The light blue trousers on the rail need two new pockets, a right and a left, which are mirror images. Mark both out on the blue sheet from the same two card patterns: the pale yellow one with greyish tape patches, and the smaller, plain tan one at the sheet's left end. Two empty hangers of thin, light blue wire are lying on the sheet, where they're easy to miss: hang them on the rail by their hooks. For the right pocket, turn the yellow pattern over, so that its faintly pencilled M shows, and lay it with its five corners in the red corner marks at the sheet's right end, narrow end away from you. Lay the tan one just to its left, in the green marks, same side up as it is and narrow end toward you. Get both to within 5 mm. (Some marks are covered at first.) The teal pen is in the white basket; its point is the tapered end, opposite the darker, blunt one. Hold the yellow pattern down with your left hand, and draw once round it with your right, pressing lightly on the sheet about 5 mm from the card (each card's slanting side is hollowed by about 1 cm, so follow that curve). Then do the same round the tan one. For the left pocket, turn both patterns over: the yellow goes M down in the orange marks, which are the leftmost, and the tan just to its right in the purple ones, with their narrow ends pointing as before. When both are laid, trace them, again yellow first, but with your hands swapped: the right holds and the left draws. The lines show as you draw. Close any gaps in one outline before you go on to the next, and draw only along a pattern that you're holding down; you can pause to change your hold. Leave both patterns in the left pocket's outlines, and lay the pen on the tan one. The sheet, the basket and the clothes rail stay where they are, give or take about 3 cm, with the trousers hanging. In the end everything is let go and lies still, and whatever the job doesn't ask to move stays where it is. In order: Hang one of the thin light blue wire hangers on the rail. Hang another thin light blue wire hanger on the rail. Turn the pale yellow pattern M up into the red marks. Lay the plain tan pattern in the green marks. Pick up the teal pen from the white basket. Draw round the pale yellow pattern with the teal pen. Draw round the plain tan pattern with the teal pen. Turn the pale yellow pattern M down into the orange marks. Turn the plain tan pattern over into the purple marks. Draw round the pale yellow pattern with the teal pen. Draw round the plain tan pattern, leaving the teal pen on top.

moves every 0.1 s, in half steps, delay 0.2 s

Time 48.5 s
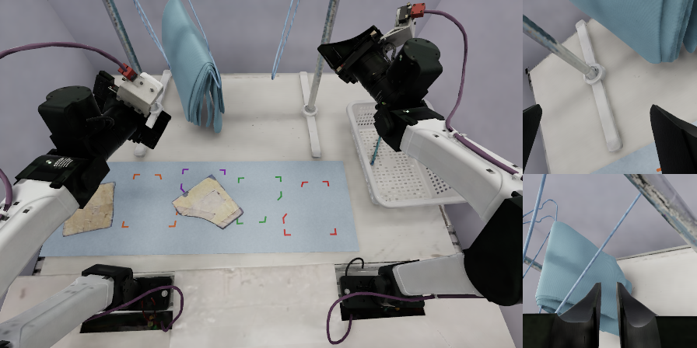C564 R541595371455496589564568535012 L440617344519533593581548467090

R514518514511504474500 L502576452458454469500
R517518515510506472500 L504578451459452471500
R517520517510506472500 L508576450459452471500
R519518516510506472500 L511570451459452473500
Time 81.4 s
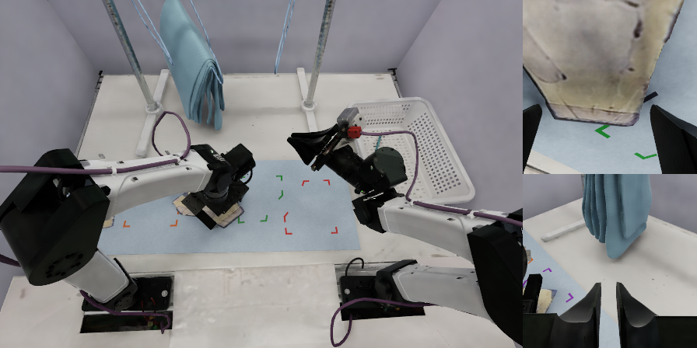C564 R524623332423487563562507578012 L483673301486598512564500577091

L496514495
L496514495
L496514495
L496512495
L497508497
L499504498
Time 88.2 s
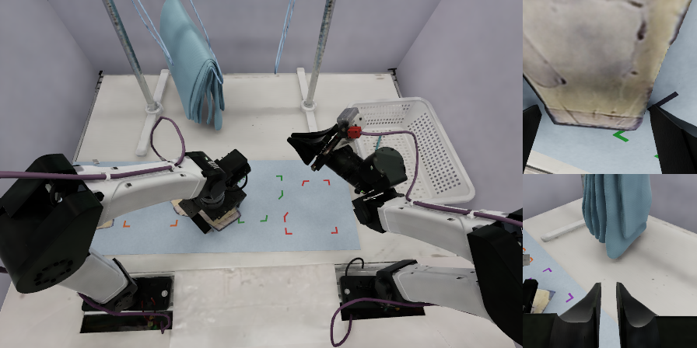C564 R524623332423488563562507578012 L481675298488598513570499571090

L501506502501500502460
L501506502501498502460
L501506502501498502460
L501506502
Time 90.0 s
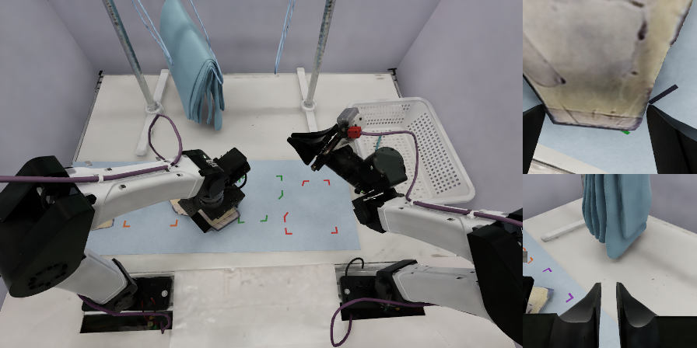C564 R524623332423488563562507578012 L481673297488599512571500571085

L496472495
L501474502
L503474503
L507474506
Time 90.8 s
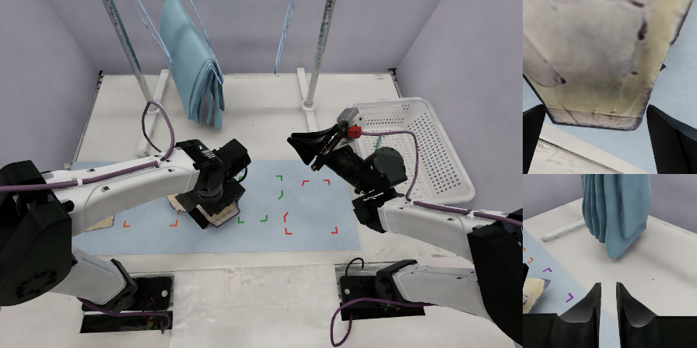C564 R524623332423488563562507578012 L481665298488599513571499571084

hold
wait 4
R490498485501496502521 L501478502491494488490
R480498471501492502521 L503454501484486476490
R473496459502488506540 L507428491473484465490
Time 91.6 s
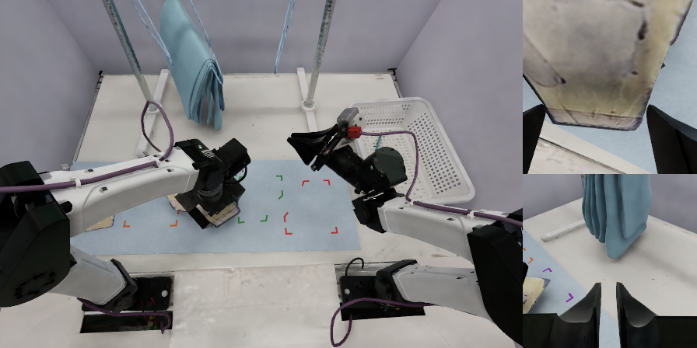C564 R524623332423488563562507578012 L481665298488599513571499571084

R469490448505484507540 L514408481468484457490
R470482447506484510540 L519410477465486454490
R472476446506484510531 L520420479462488453490
R472474445507484512518 L516432487461486451490
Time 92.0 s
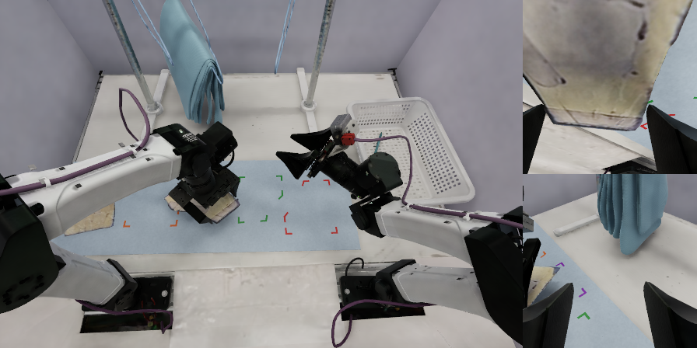C564 R520625327419488558558508581066 L482656298502600503564496577084

R473474444507484512509 L517436495462484448490
R474476446507484512500 L518436497463484446490
R477476447507484512500 L520434501465484445490
R477476447507484512500 L520432503467484444490
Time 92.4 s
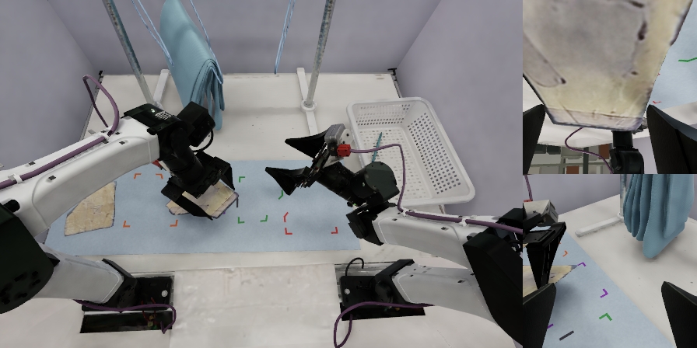C564 R515624320415486551551509586090 L482647298523597489554497584084

R476476445506484510500 L521432505467482444490
R476478445506484510500 L521430505465482445490
R478478444504484511500 L519430505465482445490
R481478445504484511500 L518428508465482445490
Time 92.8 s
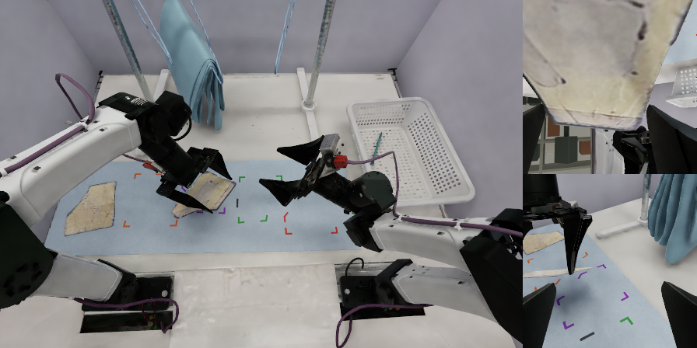C564 R511624312412483544543509590090 L482639300545587481544497590084

R481478445504484511500 L516426509465482443490
R481476445504484511500 L516426513466482442490
R481478445504484511500 L517424515466480442490
R474478467501492508500 L516440518472482451490
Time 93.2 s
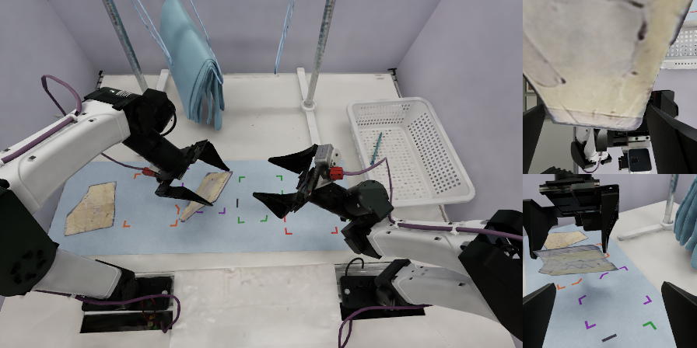C564 R507623305409481536535509593090 L483631301564573475535502594084

R468480489500498506500 L514456518476484460490
R464474506 L518474512483488472490
R462470517500502506500 L522484506487492479490
R463468521500504506500 L524490501489494483490
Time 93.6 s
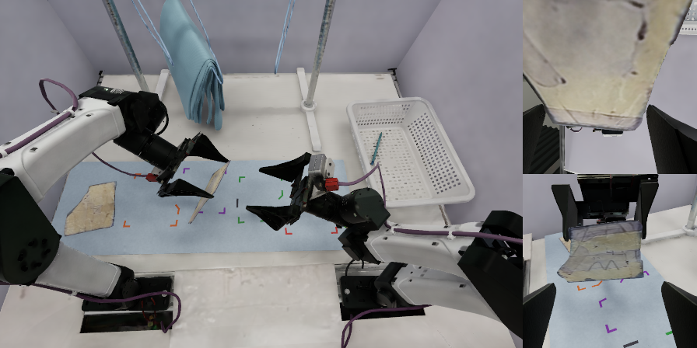C564 R502623298407479529528509596090 L484625303577558473529506596084

R475478518 L522494500490494485490
R478482515 L518492497490496487490
R481482516 L514490499491496488490
R477482518 L511488500493496488490
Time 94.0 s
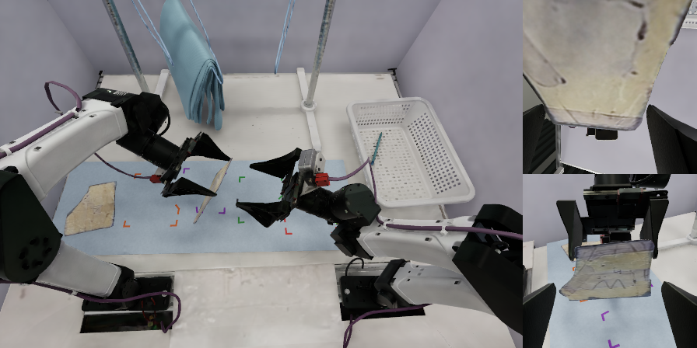C564 R498620299407477528527509596090 L486625304579556474528507596084

R477482518 L510488498493496488490
R479484517 L510488498493496488490
R479484517 L508488499494498490490
R484486515 L506490500494498491490
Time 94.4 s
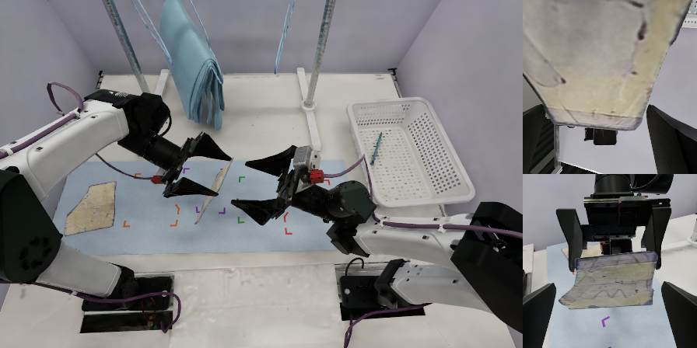C564 R495619300407477528527509596090 L486625304580554474527507596084

R488488513 L504492500498500494490
R492490512 L502496499
R494490511
R494488511
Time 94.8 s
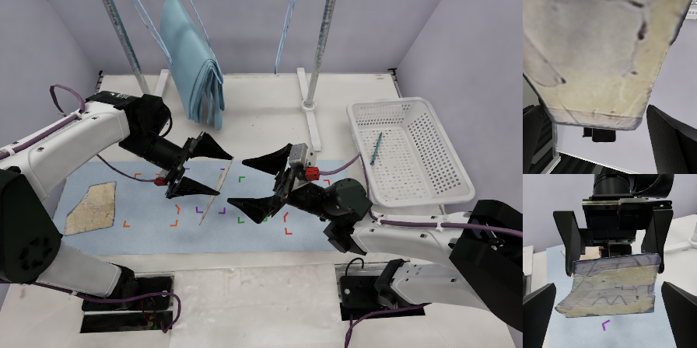C564 R494618301407477529527510596090 L487624304582550473526508596084

R496490510
R497494508
hold
hold
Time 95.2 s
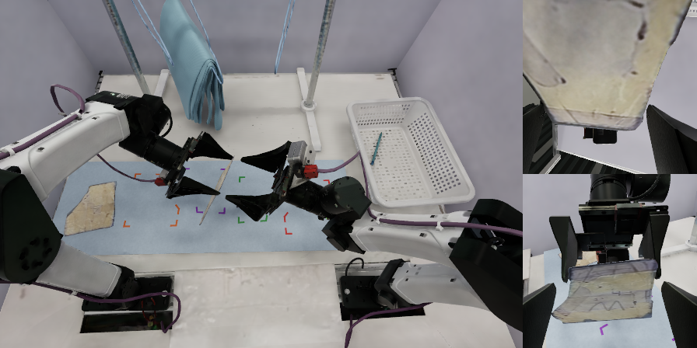C564 R493617302408476530528510595090 L487624304582550473526508596084

hold
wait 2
R496498500501496497500
R488498503503494497500
R486496503503494497500
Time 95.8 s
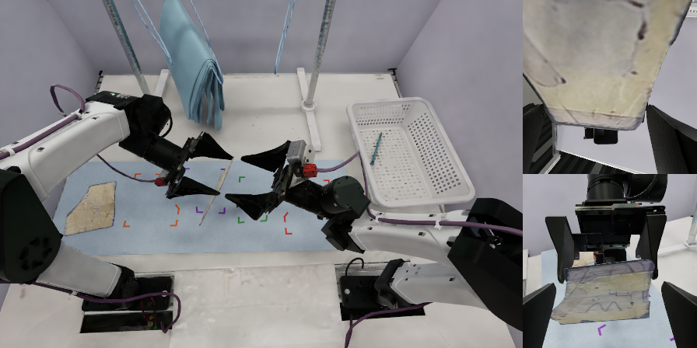C564 R493617303408476531529509595090 L487624303582550473526508596084

R486498501501494497500
R488500503499496498500
R488500503499498498500
R489498500
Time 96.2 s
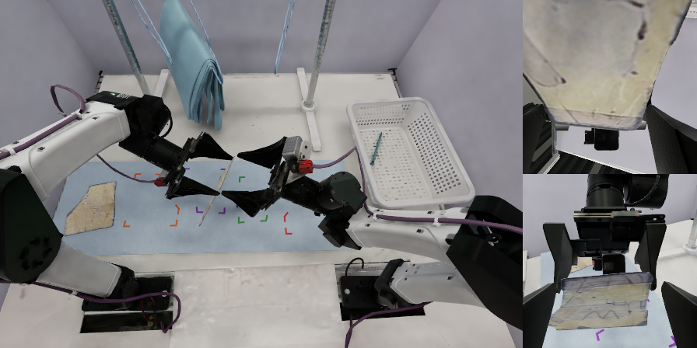C564 R491616304408476530529508595090 L487624303582550473526509596084

R490496497
R495498498
hold
hold
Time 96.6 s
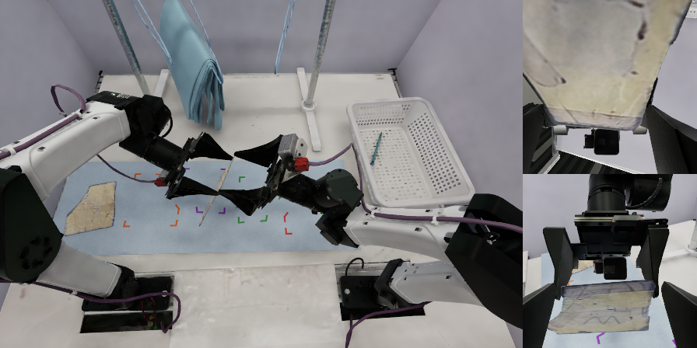C564 R489615304407477529528508596090 L487624303582550473526509596084

hold
hold
hold
R500496500
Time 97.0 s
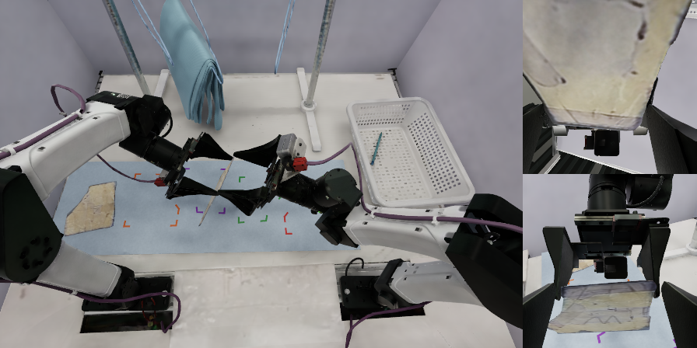C564 R489616304407478529528509596090 L487624303582550473526509596084

R500496500
R500496500
R499496498
R499496498
R499496498
R502496499
R502496499
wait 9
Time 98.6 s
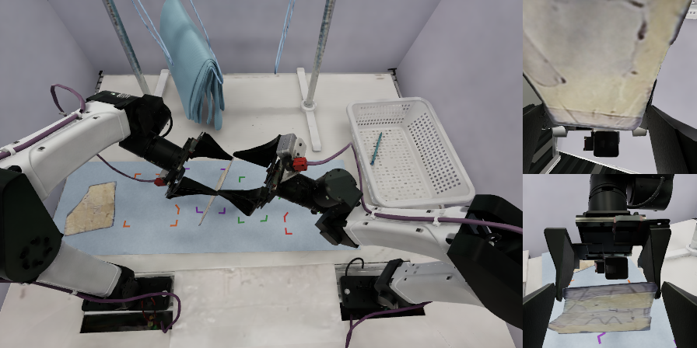C564 R489615304407477529528508596090 L487624303582550473526509596084

hold
R500502500501500502460
R500502500501500502460
R500502500501500502460
R500502500501498502460
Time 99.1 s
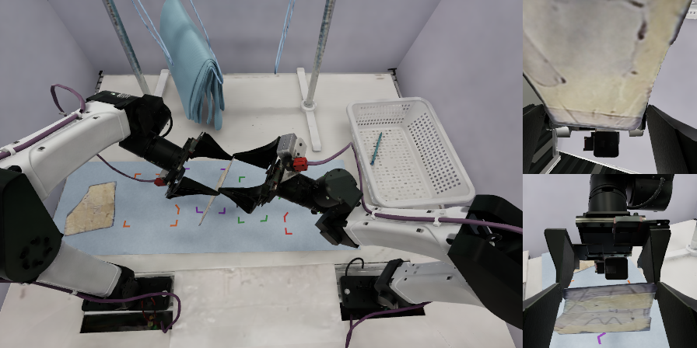C564 R489615304407477529528508596079 L487624303582550473527509596084

R500502500501498502460
R500502500501498502460
hold
hold
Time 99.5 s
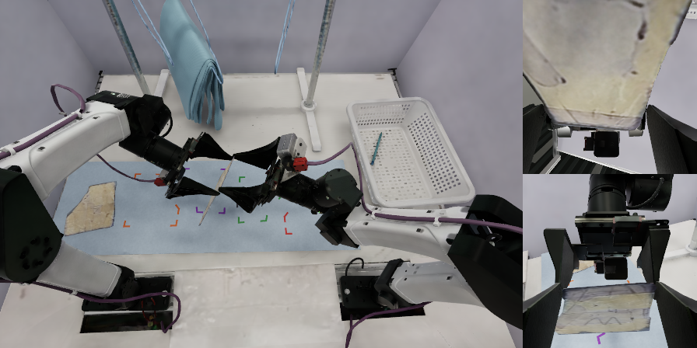C564 R489615304407477529528508596078 L487624303582550473527508596084

hold
hold
hold
hold
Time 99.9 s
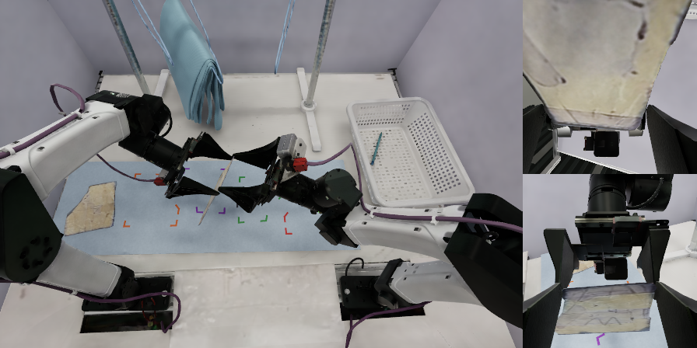C564 R489615304407477529528508596078 L487624304582551473527508596084

hold
L502500499499500498514
L502500499497500499508
L502500499497500499507
hold
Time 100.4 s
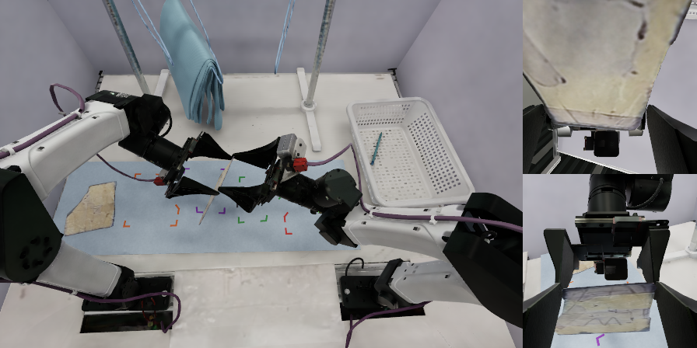C564 R489615304407476529528508596078 L487624304582551473526508596087

R499506498
R499506498
R500506500
R506508498 L475490508
R512510497 L450480515
R517512506491504493490 L431492516506504504500
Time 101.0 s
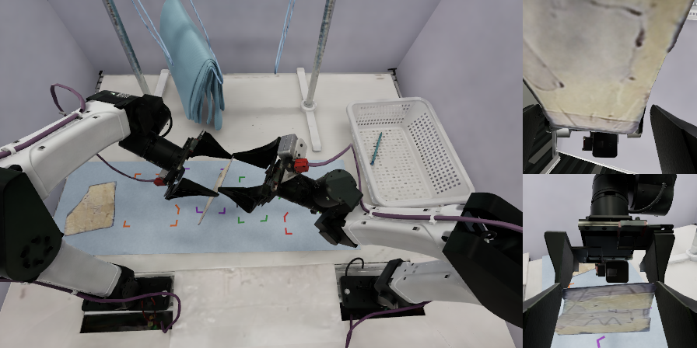C564 R489614304407475528527507596078 L487624304582551473527509596091

R522514517484506491490 L421512508513510510500
R528534534472510483490 L421540484520524518500
R533554545461512479490 L421560469525534525500
R526558539464510480490 L434554470521532522500
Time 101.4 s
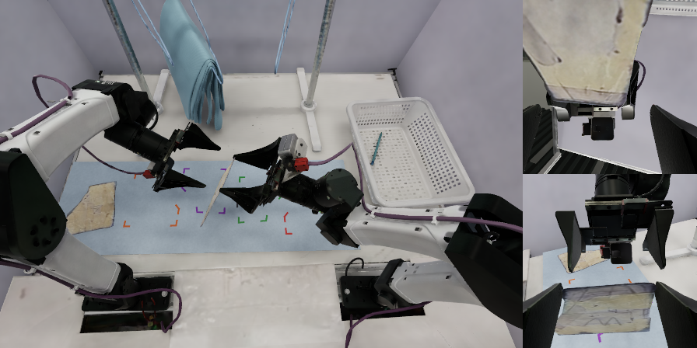C564 R490616304407477528527508596078 L480623308582551475526507596091

R526544539457510478490 L430552476524534523500
R529520540455512479490 L425552480524534523500
R537504545450518477490 L419556485524536523500
R542488546449520479490 L414558489524536523500
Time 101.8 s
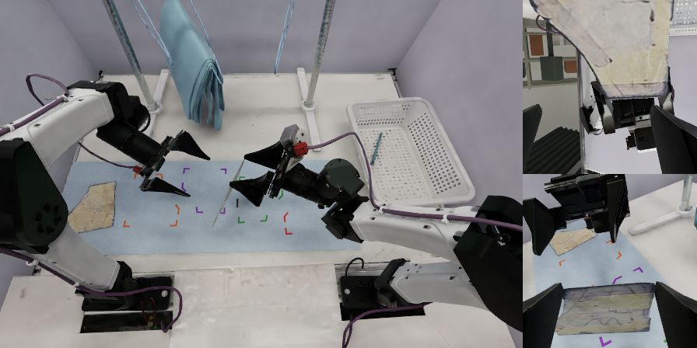C564 R494623310407491537534520592078 L472629306575560471537499593091

R545500538445522476490 L413556492523536521500
R547518533441524472490 L411554492521536522500
R552530527438526469490 L410552495523536521500
R556528523440528468490 L409552497523534521500
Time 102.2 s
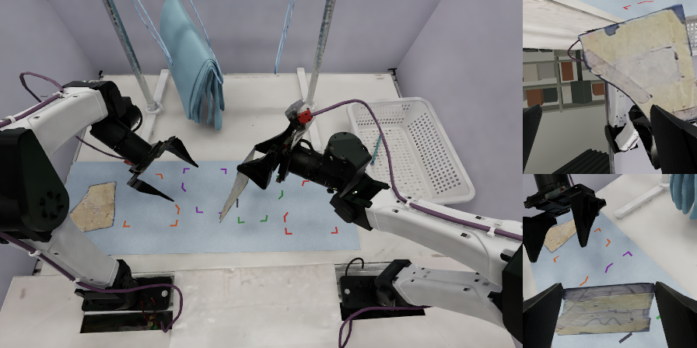C564 R499621318411509545545537581078 L461638306564570468552492585091

R562526516443530469490 L408550502523534521500
R566526508444530468490 L405550505525534520500
R571528500446528466490 L404550508525536520500
R573528495447526463490 L402548509525536520500
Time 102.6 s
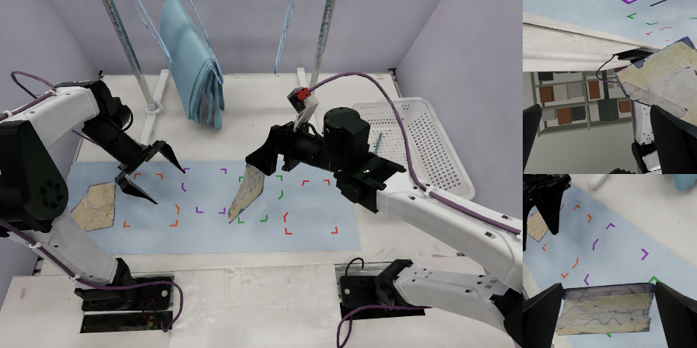C564 R505625322419533549559549564078 L451644306555577467563488577091

R577534489446526461490 L400546507523536521500
R578544484445524459490 L400544507521536522500
R582560478442522456490 L398540508521536522500
R584564473442522456490 L398538508520536522500
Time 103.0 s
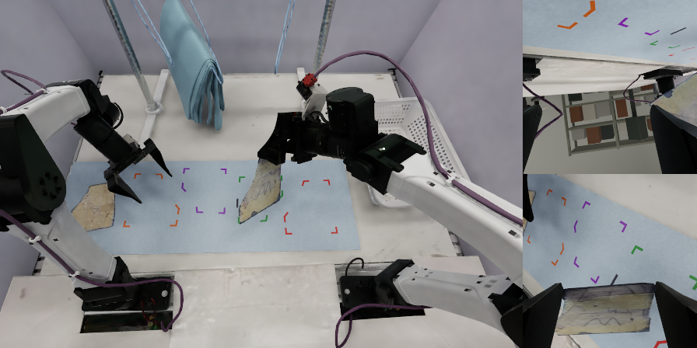C564 R514626324431553549572551546078 L440650308545584469574485566091

R586562472444520456490 L397536511520538522500
R583556471446520455490 L395534512520538522500
R582556474446518455490 L393534512520538522500
R583558476446518455490 L391532513518538523500
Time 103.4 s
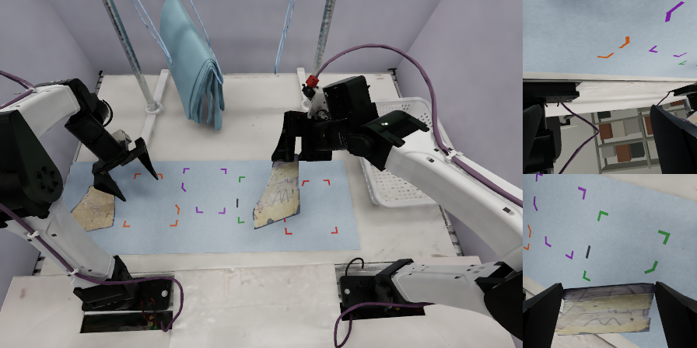C564 R522632323445573541584547529078 L430654310536588471582484555091

R584566480446518455490 L389532514518538525500
R583568482446516455490 L388530516518538525500
R580572485448514456490 L389528518517538526500
R579574488451514459490 L390526520516536524500
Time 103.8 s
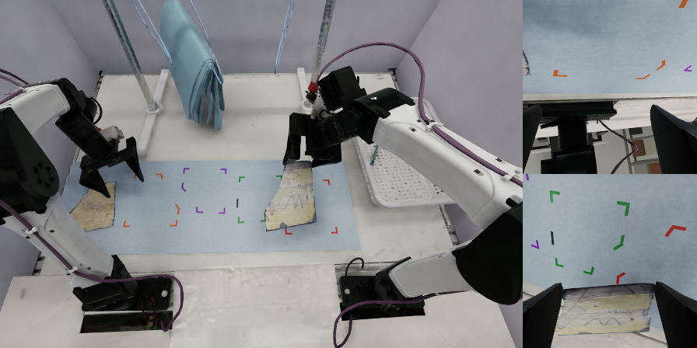C564 R532642324465590524594534509078 L416659313525594475591487539091

R564552483463510467490 L410520516513528521500
R562552484466508468490 L413518515511528522500
R560552489467508470490 L413516515511526522500
R555550493467506472490 L418514515511524522500
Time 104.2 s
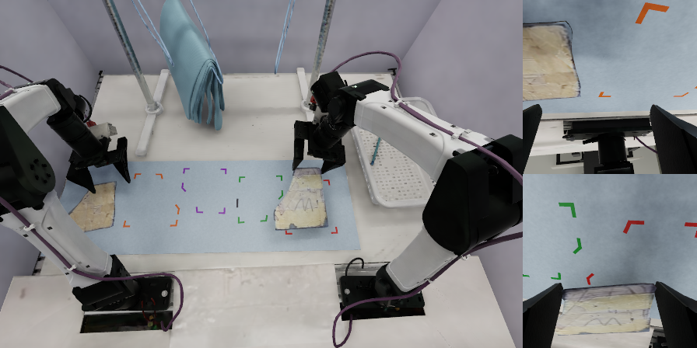C564 R539653325480598509598521498078 L406662315516596479596490526091

R555556491468506474490 L425518512507518519500
R548550485470504478490 L438518505504512516500
R540538486476504482490 L448518505503508514500
R536532488477502485490 L454516503503506512500
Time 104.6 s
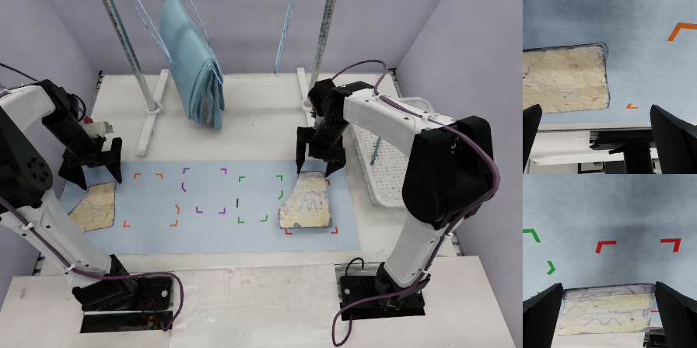C564 R545664327491600497599509491078 L398665318509598482599494515091

R530522484482502488490 L460520503503504512500
R526516483486500491490 L465522499503502512500
R520510481488498492490 L469526497500502511500
R520508479488498492490 L472526494500502511500
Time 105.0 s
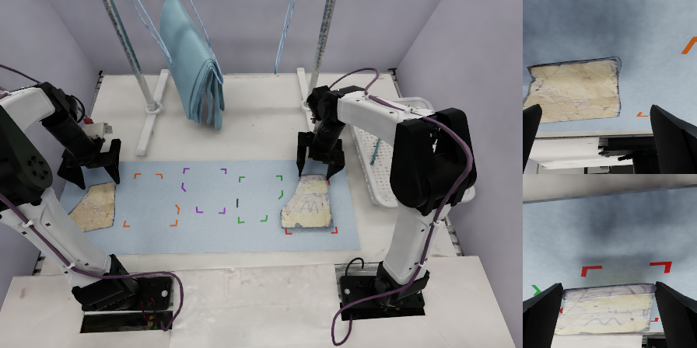C564 R547670328494599491599505489078 L396667318507598483599495513091

R521512477488498492490 L474528489497500508500
R521514477488498492490 L477530485497500508500
R522516474487498490490 L478530483497500508500
R522514470486498491490 L478524483497500508500
